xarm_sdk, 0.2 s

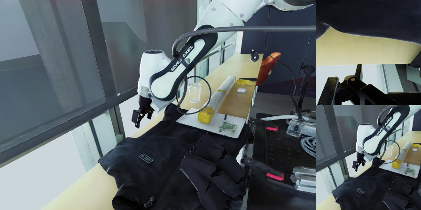R 787 110 65, 29 1 -96, -1 100 1, 89. Camera 341 578 444, 54 -73 -41, -82 -56 -9
arm.set_servo_cartesian([786.8, 109.6, 64.9, 179.7, 16.7, -179.3])
arm.set_gripper_position(848)

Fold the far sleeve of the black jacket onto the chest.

arm.set_servo_cartesian([787.6, 147.6, 76.2, 179.7, 16.6, -179.7])
